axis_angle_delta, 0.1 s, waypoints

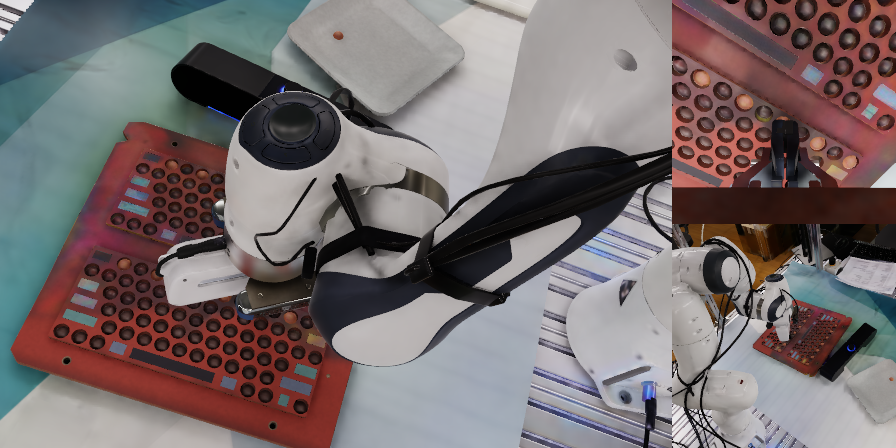R 439 143 39, -1 0 -100, -82 -58 0, 0. Camera 385 415 733, 1 -50 -87, -93 -31 18

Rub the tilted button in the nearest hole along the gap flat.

position: 0.0 0.1 -0.5; rotation: -0.07 -0.65 0.76 0.2
